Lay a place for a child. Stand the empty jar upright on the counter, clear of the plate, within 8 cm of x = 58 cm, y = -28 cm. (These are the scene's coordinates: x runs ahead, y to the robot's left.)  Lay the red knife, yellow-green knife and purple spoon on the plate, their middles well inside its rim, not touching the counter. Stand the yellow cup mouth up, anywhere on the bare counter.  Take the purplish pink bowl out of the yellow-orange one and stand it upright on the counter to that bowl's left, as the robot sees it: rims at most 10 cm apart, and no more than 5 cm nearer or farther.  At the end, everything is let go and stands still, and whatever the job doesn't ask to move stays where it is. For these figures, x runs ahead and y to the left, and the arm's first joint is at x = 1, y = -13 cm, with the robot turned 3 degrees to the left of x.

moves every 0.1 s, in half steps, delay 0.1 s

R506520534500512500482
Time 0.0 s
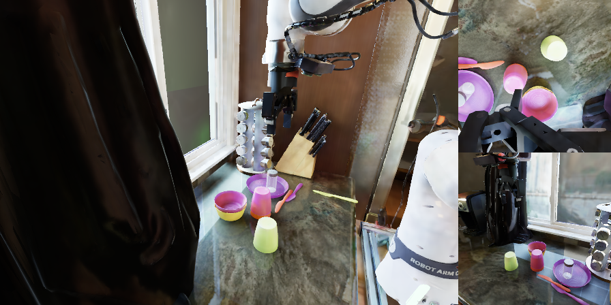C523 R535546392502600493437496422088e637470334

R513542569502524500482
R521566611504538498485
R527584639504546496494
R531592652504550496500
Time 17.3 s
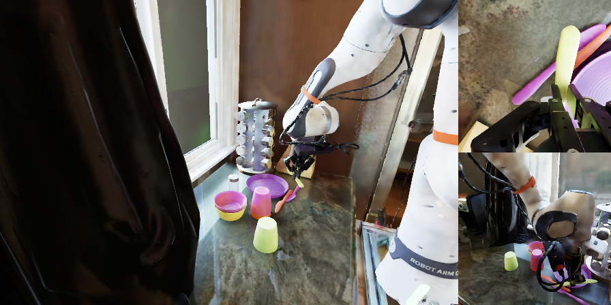C523 R567615455499600504400499495014e594472371

R375506526492592500490
R373514528490590500490
R370524530490588500490
R387536527490574498490
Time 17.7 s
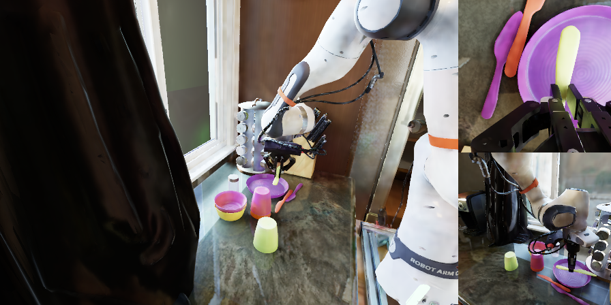C523 R551616459499600504406498533014e584476373

R405546522492560498490
R439548513492540498490
R468546506492526498490
R486530501492516498490
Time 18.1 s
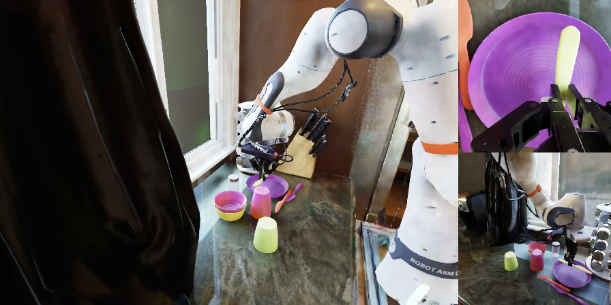C523 R537623462501600503418499557014e572483375

R492512498492510500490
R490500496492508502490
R490494494492506504490
R490492492492506504490
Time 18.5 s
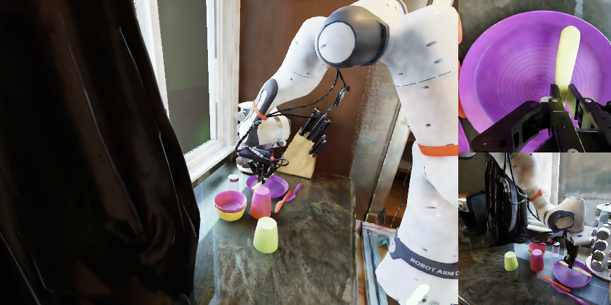C523 R537626463502600503419500559014e569486377

R492494492492506504490
R492494492492506502490
R494496494494504502490
R496498496
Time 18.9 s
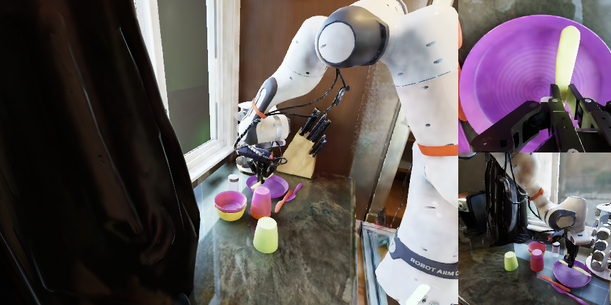C523 R536625463501600500421501561014e569486377

hold
hold
hold
hold
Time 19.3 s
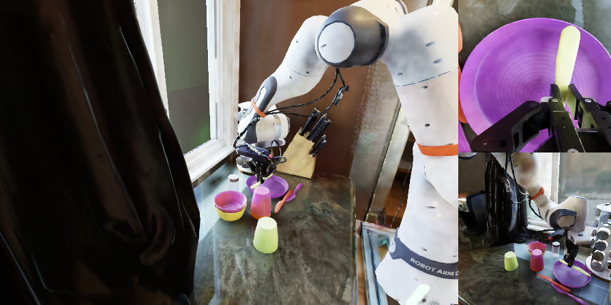C523 R536625462501600500421501561014e569486377

R502498498502500500514
R502498498502500500514
R502498498502500500514
R502498498502500500506
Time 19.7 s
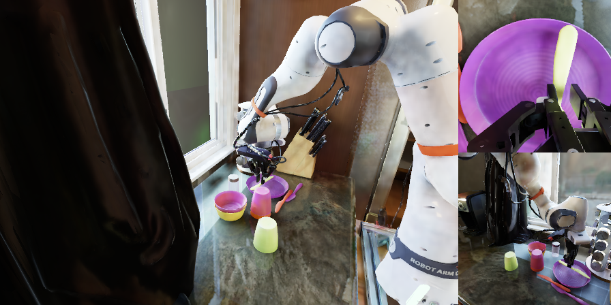C523 R536625462501600499421501561025e569486377

hold
hold
hold
hold
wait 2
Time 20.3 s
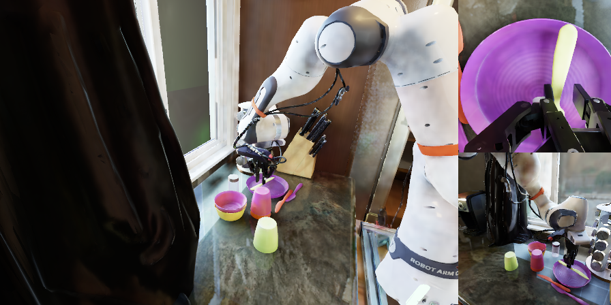C523 R536625462501600499421501561028e569486377

hold
hold
hold
R504466496500498500512
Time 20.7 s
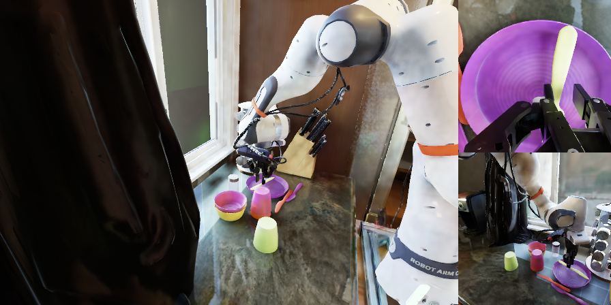C523 R536625462501600500421500561028e570485376

R508432490500498498512
R529430447498494498510
R547438398494490498500
R565466353492488498500
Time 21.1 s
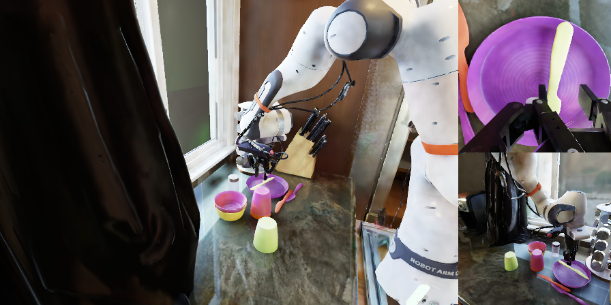C523 R538617459501600502420500560040e575480372

R576488331492486498500
R570512343494488500500
R563526361496488500500
R542532410498492502500
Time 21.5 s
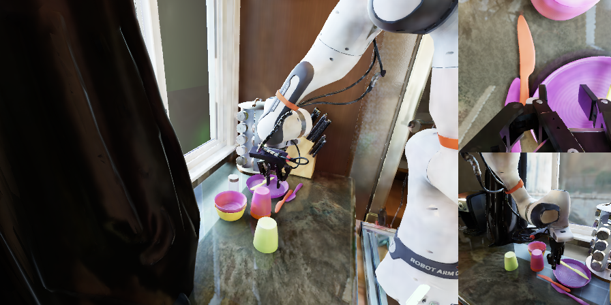C523 R547618439504600499417504555040e586473366

R524534453
R511522488
R500510506
R495504514
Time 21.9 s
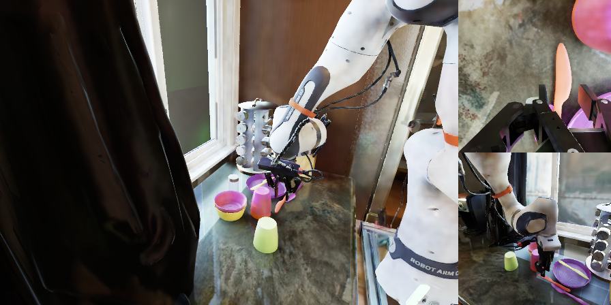C523 R552623428504600498416504554040e591471364

R493502516
R495502516
R495502516
R495502516
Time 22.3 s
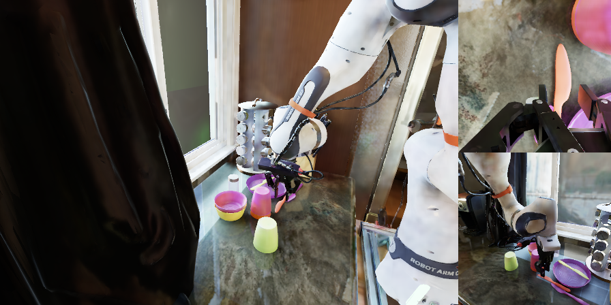C523 R551623429503600498416503554040e590471364

R497502516
R499502514
R502504508
R502502504
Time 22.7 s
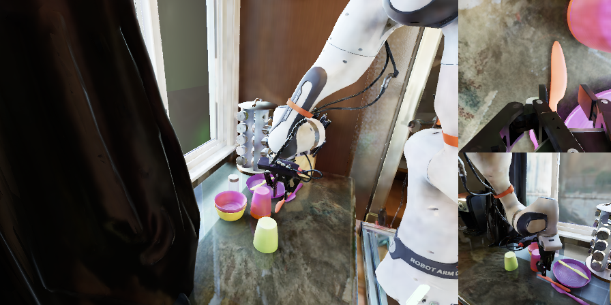C523 R551623430503600499415503553040e589471365

hold
hold
hold
R500498496
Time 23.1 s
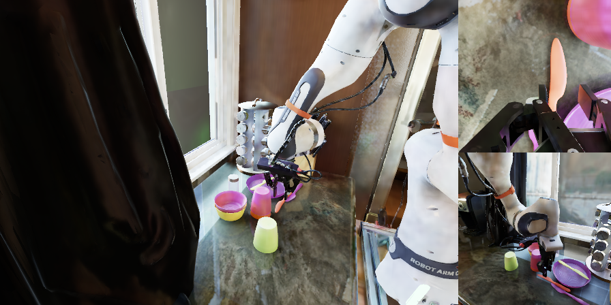C523 R551623431503600499415503553040e588472365

R500498496
R500498496
R500498496
R500498496
R500498496
R502520496
R502542494
R504552496
R508556502
R508546510504498496500
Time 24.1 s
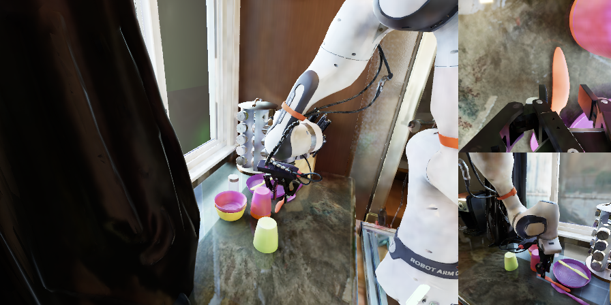C523 R551627429502600496416503553040e585473366

R505534514506498496500
R501524518506498498500
R501518518506498498500
R501516516
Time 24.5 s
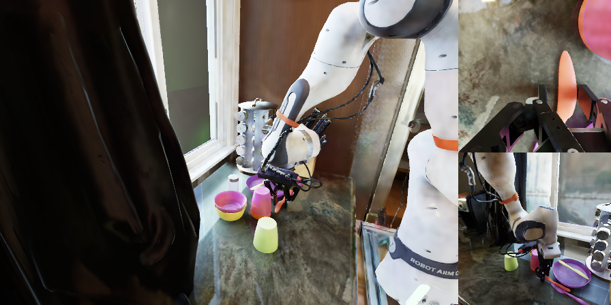C523 R551631428503600496415505553040e581475367

R501516516
R501514514
R503514514
R503514512506498498461
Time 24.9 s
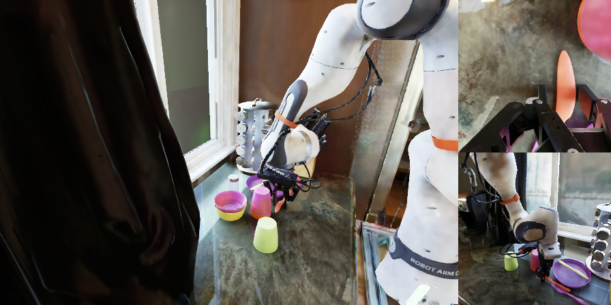C523 R551632428503600496415504553040e580476368

R503514512506498498461
R505512512506500498463
R510512510504500498473
R512510509504500498481
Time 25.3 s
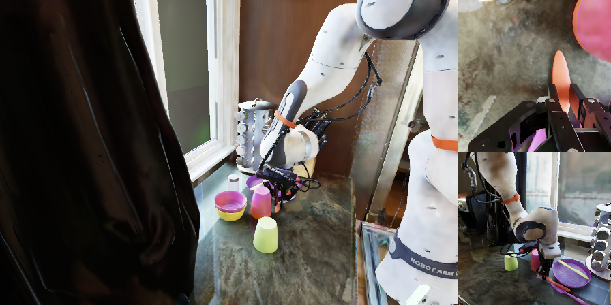C523 R550632429502600497415503553019e580476368

R512508509504500496481
R512508509504500496481
R512508509
R512508509
R512508509
R512508509
R512508509
R510508506
R508508502
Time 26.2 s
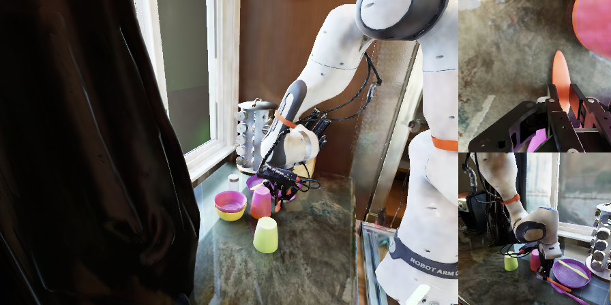C523 R550632430502600498415503553019e580476368

R506508498
R506508498
R506508498
R506508498
R506508498
R506508498
R506508498
R506508498
R506508498
R506500496
R506492496
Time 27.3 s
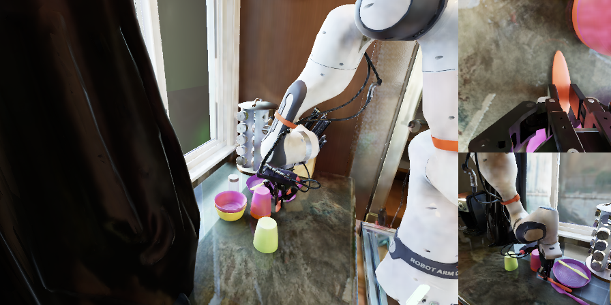C523 R551632430502600499415503553019e580476368

R514480491
R521470481
R515434479
R505400474498502506490
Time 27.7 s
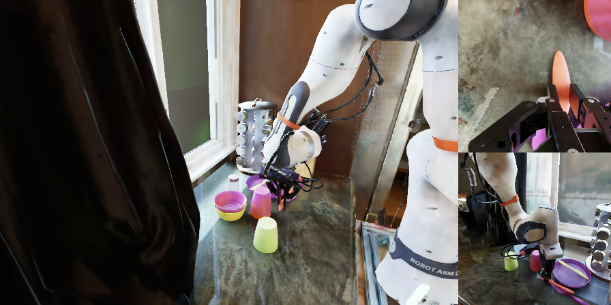C523 R554631432506600501414505551019e581475367

R468388506494502510490
R434390535489502512490
R408422576489502512490
R395454611492498506490
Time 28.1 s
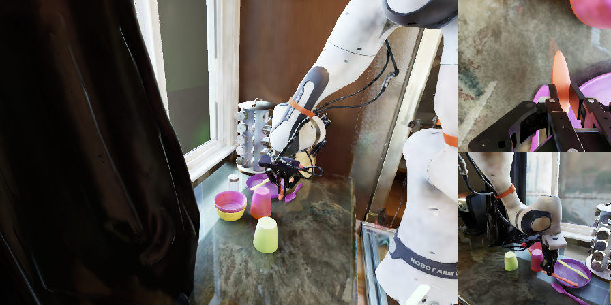C523 R552620436505600502415503552019e588472365

R405504606494496502490
R422548590494494498490
R447568554492496496490
R465568524492496496490
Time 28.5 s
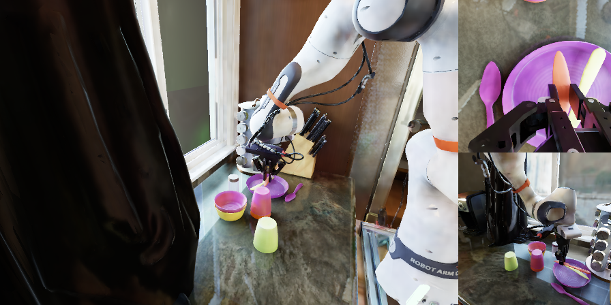C523 R541618451502600502414501551019e579476368

R476542507492498500490
R476514501492498504490
R474494499494498508490
R474484497494498510490
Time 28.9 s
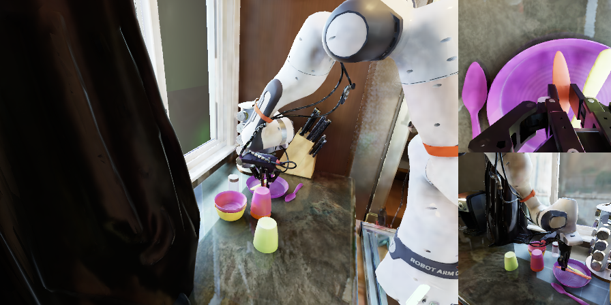C523 R540627454507600501414506551019e569483372

R476484495494500510490
R476484491494500508490
R480486491494500506490
R486486489494500506490
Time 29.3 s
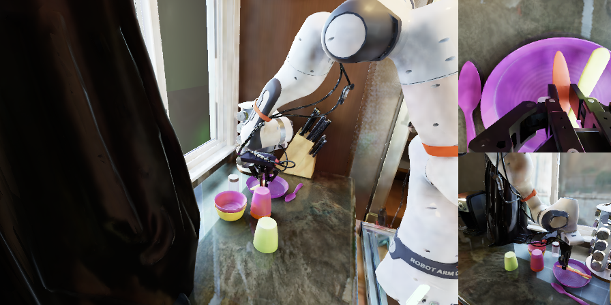C523 R538626455505600501414504550019e569483373

R492490490
R498492492
R502496494
R504498496
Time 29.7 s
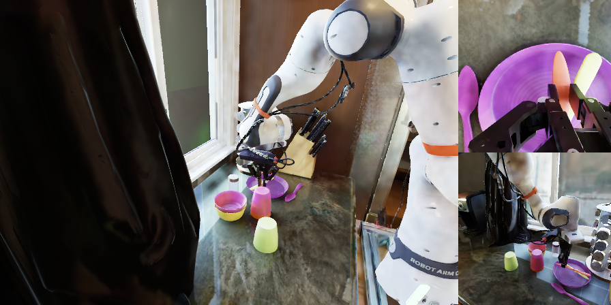C523 R536624454503600498414503550019e571483373

R504502496
R504504496
R504504496
R502502498
hold
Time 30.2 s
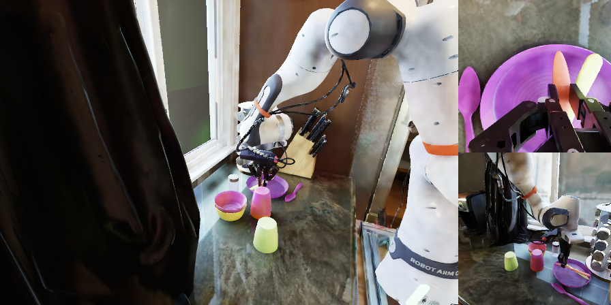C523 R537624453503600498414504550019e571483373

hold
hold
R500500502502500498514
R500500502502500498514
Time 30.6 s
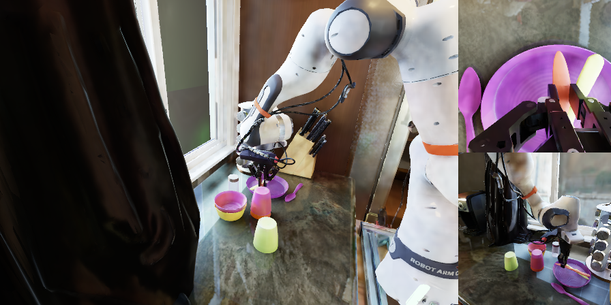C523 R537625453503600498414504550019e571483373

R500500502502500498514
R500500502502500498513
hold
hold
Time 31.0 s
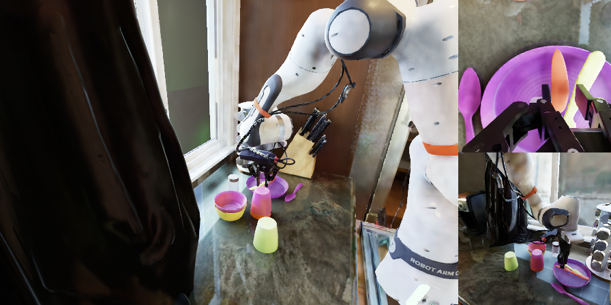C523 R537625453503600498414504550033e571482373

R502500504
R504500504
R504500504
R504500504
R502500502
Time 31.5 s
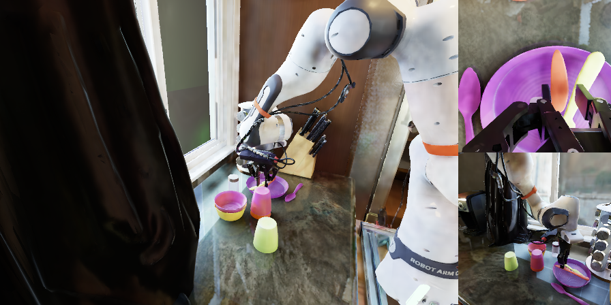C523 R537624453503600498413504550033e571482373

hold
R500502500
hold
R510466500
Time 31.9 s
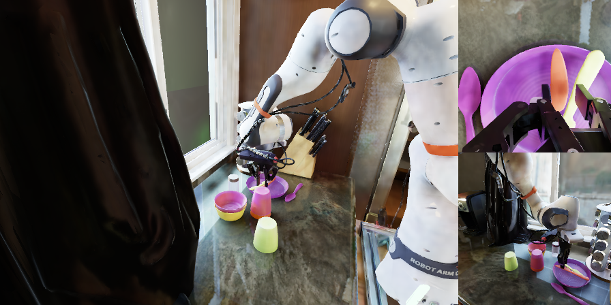C523 R537624453504600499414504550033e571482372

R518432501
R566428501500504504500
R608438493498508508500
R651464487494510508500
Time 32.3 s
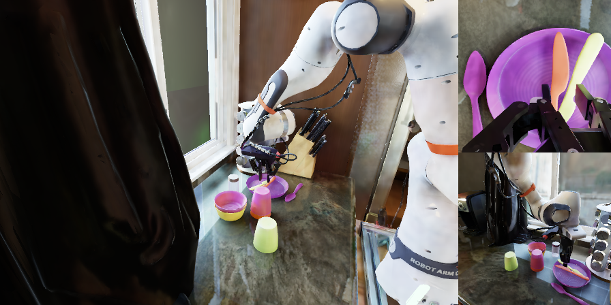C523 R543617457505600502415503552033e576479371

R671484486496510510500
R659510490498506510500
R641526491500504510500
R588536492500500508500
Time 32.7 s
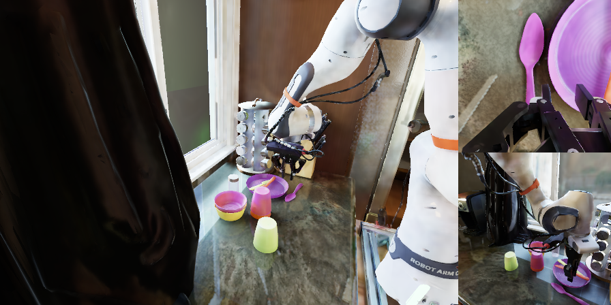C523 R570618456504600500419503558033e586474372

R540540496500498508500
R504528500500496508500
R490518506500494506500
R492512510
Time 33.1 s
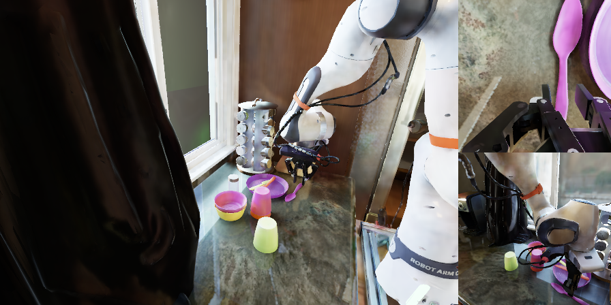C523 R575622454502600500419501559033e588474373

R493508512
R497504514
R497504514
R499504514
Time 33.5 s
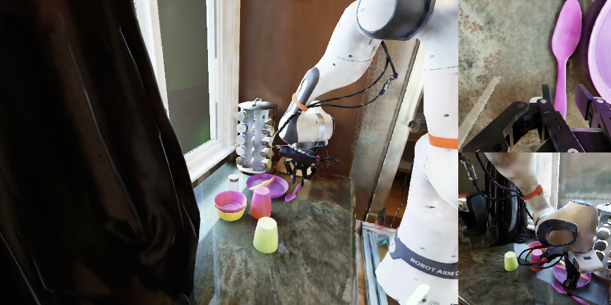C523 R575623454501600500418501558033e588475374

R497502512
R498502508
R496502504
hold
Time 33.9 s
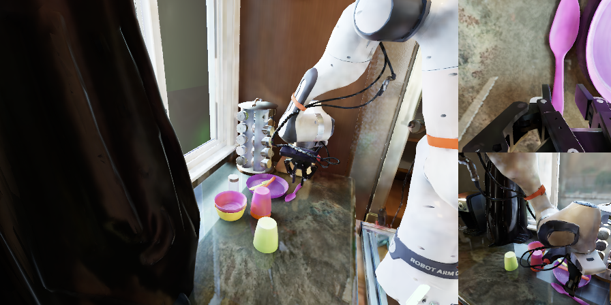C523 R575623456500600500418500557033e587475374

hold
hold
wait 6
R500520494
R500540492500502500500
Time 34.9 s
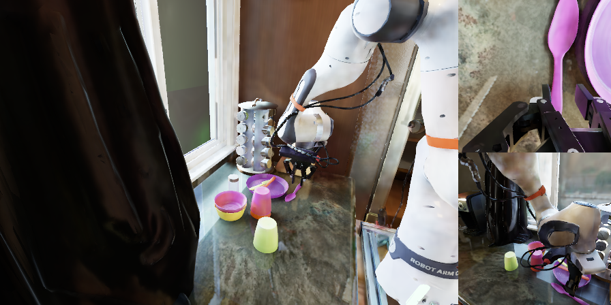C523 R575623456500600500418500557033e586476375

R502550494
R506552498
R508542504
R506532508
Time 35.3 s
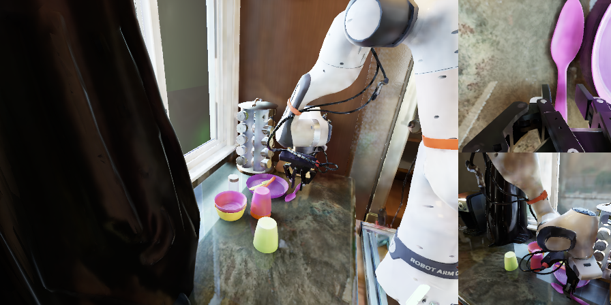C523 R574630454499600499418500558033e583478377

R504522510
R502516510
R502514510
R502512510
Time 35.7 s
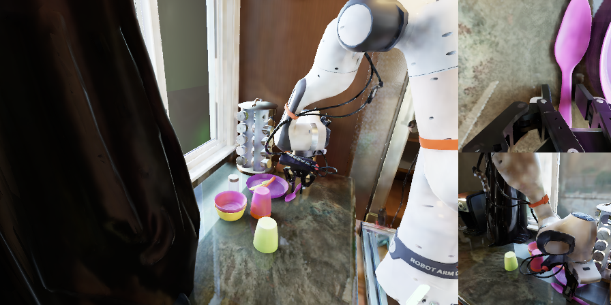C523 R575632454500600499418500558033e581479379

R502510508504500498467
R502508508504500498467
R504508506504498498470
R506510504502498498480
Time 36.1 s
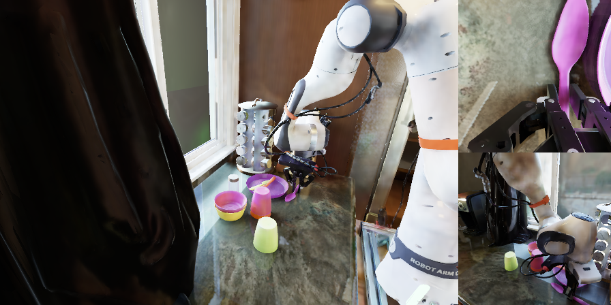C523 R574632455499600499418500558016e581480379

R506510504502498498489
R506510504502500498489
R506510502502500498489
R506510502
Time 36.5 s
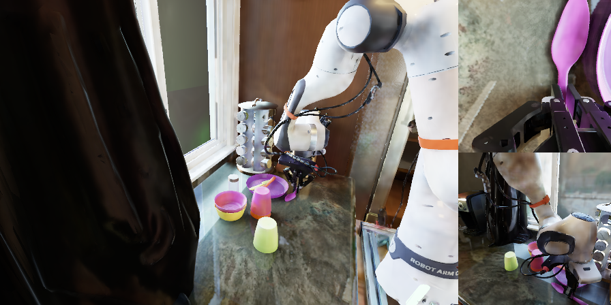C523 R574632455499600500418499558012e581480380

R506510502
R506510502
R506510502
R506508502
R506506502
R506504502
R506504502
R506502502
R506504502
R506504502
R506502502
R506504502
R506504502
R506502502
R506502502
R506502500
R504504500
R504504498
R504504498
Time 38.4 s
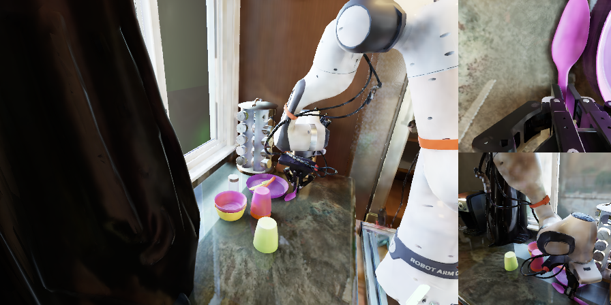C523 R574632455499600500418499558012e581480380

R504504498
R504496498
R504488498
R508476494
R514462491
R509424488
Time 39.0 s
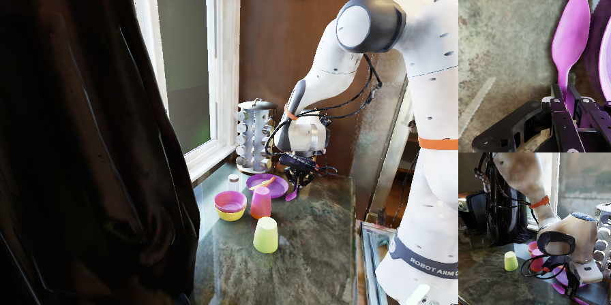C523 R576632456502600501417501556012e582479379

R497390486
R438384491498504508490
R388396493493504512490
R352434501491502512490
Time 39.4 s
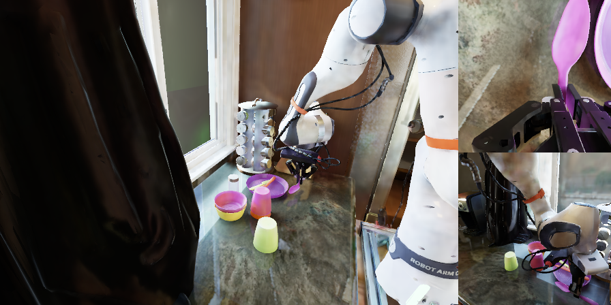C523 R576622459504600504416501555012e585476375

R337470514492500506490
R367510516492500502490
R397542515492504500490
R439554511492506500490
